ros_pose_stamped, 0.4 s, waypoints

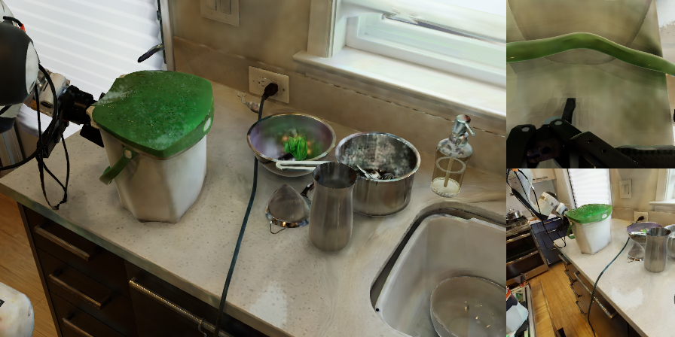R 541 210 115, 47 -75 -47, 84 53 -1, 83. Camera -172 -649 836, 64 49 -60, 60 -80 0
pose: {position: {x: 0.5415, y: 0.2098, z: 0.1151}, orientation: {x: 0.410, y: 0.752, z: -0.254, w: 0.450}}
gripper: {position: 0.0830}

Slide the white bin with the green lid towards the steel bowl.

pose: {position: {x: 0.5214, y: 0.2224, z: 0.1247}, orientation: {x: 0.417, y: 0.758, z: -0.245, w: 0.438}}
